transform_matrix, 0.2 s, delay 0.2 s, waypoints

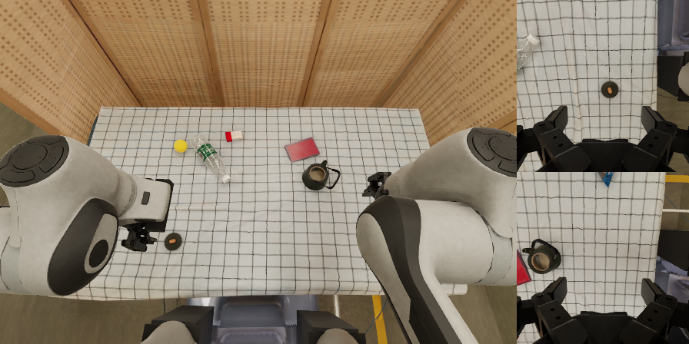R 360 -260 308, 1 0 -100, -100 -2 -1, 85. L 327 238 304, -1 -1 -100, -100 1 1, 85. Camera 230 -1 862, 38 1 -93, 4 -100 0
right matrix: 0.025 -1.000 0.006 0.360 -1.000 -0.025 -0.005 -0.260 0.005 -0.006 -1.000 0.308; gripper: 0.085
left matrix: -0.008 -1.000 -0.007 0.327 -1.000 0.008 -0.006 0.238 0.006 0.007 -1.000 0.304; gripper: 0.085

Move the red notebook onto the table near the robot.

right matrix: 0.114 -0.993 0.000 0.461 -0.993 -0.114 -0.006 -0.243 0.006 0.001 -1.000 0.295
